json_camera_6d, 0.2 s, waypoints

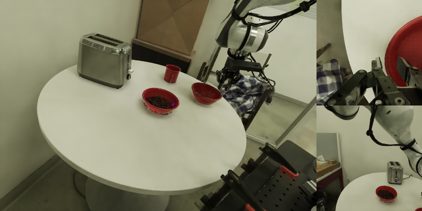R 335 -88 888, -16 81 56, -99 -10 -14, 31. Camera 433, 23 -80 -55
{"arm": {"position": [0.335, -0.088, 0.888], "rotation": [0.057, 0.574, -0.817, -0.986, -0.095, -0.136], "gripper": 0.031}}

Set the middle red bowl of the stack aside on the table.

{"arm": {"position": [0.331, -0.074, 0.904], "rotation": [0.084, 0.572, -0.816, -0.980, -0.100, -0.171], "gripper": 0.030}}
